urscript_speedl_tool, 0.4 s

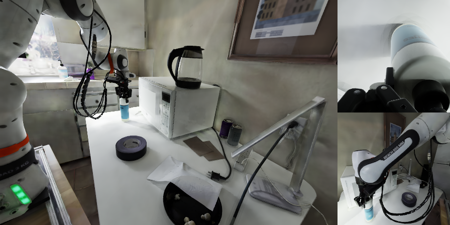R -309 303 945, 0 100 0, -87 0 49, 59. Camera 460, 2 37 93, 100 -6 0

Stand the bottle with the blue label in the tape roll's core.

speedl(in_tool([0.010, -0.014, -0.132, 0.00, 0.00, 0.00]), a=5)
rq_move(200)
